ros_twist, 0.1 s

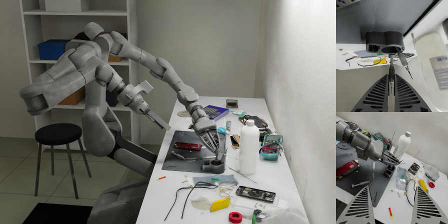R 361 -272 205, 74 0 -67, 31 -89 33, 119. L 582 -260 105, 35 -88 -33, 94 31 16, 13. Camera 524 -1771 824, -9 93 -34, 100 10 0

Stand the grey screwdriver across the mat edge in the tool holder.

right_twist: {linear: {x: 0.000, y: 0.000, z: 0.000}, angular: {x: 0.00, y: 0.00, z: 0.00}}
right_gripper: {position: 0.119}
left_twist: {linear: {x: -0.008, y: -0.008, z: -0.054}, angular: {x: 0.00, y: 0.00, z: 0.00}}
left_gripper: {position: 0.008}
